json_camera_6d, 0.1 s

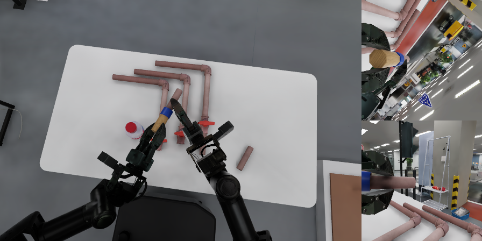R -28 -66 802, -50 -78 38, 13 37 92, 25. L -74 16 776, 47 -84 28, 65 12 -75, 32. Camera 964, 0 -21 -98
{"right": {"position": [-0.028, -0.066, 0.802], "rotation": [0.858, -0.507, 0.079, 0.131, 0.366, 0.921], "gripper": 0.025}, "left": {"position": [-0.074, 0.016, 0.776], "rotation": [-0.596, -0.529, -0.604, 0.654, 0.117, -0.748], "gripper": 0.032}}

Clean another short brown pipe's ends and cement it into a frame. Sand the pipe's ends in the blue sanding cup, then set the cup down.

{"right": {"position": [-0.032, -0.063, 0.802], "rotation": [0.852, -0.517, 0.085, 0.129, 0.365, 0.922], "gripper": 0.000}, "left": {"position": [-0.076, 0.016, 0.777], "rotation": [-0.450, -0.488, -0.748, 0.768, 0.216, -0.603], "gripper": 0.000}}
